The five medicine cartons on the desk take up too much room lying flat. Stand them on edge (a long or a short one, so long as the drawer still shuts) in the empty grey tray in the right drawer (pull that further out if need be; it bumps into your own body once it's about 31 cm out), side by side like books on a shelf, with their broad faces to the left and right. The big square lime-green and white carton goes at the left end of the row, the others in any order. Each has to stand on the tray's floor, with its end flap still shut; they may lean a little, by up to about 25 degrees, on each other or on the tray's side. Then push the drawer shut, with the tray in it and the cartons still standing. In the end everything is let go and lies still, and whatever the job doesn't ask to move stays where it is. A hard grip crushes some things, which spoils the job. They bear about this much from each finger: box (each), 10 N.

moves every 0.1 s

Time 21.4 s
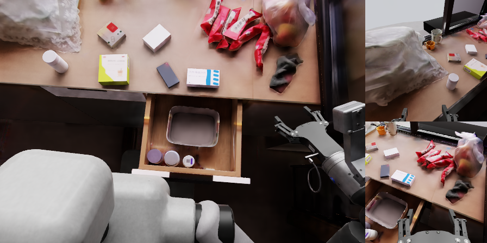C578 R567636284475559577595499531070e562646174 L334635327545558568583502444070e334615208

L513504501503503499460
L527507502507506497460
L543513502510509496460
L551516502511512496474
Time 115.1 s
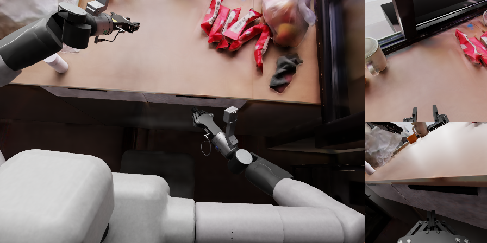C578 R508707308440523577575550543000e584632220 L456668374534574558585502447031e367619292

R500502494
hold
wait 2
R502499496500500500540
R503498492500500500540
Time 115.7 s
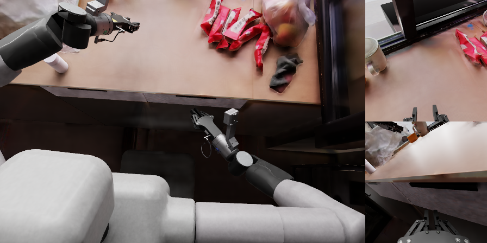C578 R508707307440524577575550543019e584630220 L456668374534574558585502447031e367619292

R505498487499500500540
R506498484499500500540
R507498484500500499528
R506497483500500500515
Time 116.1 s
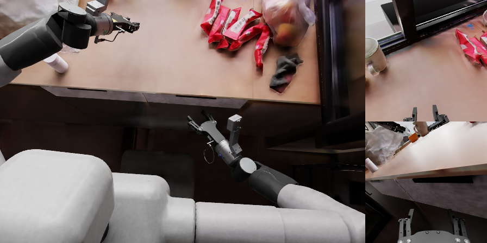C578 R511706301440523577575549543068e584626219 L456668374534574558585502447031e367619292

R505498485
R505499488
R503500494
R501500498
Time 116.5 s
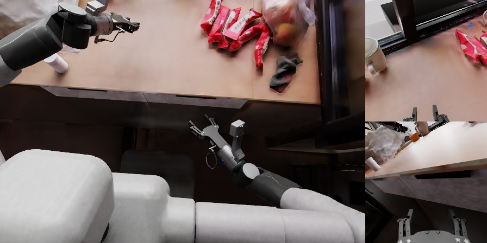C578 R512705297440524577575550543070e584623219 L456668374534574558585502447031e367619292

hold
hold
hold
hold
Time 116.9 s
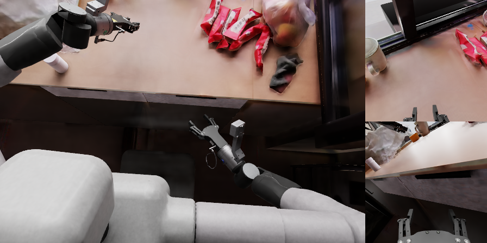C578 R512705297440524577575550543070e584623219 L456668374534574558585502447031e367619292

hold
hold
hold
hold
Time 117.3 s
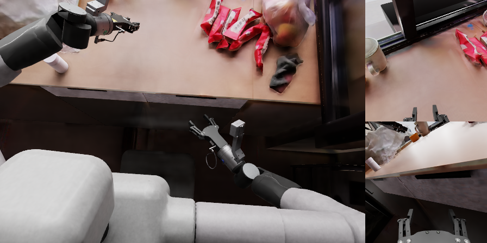C578 R512705297440524577575550543070e584623219 L456668374534574558585502447031e367619292

hold
hold
hold
hold
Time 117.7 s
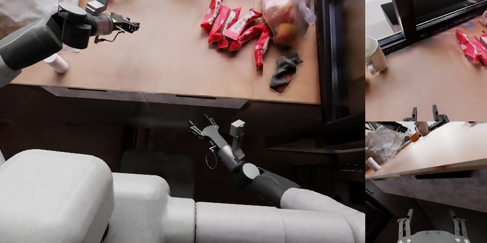C578 R512705297440524577575550543070e584623219 L456668374534574558585502447031e367619292

done
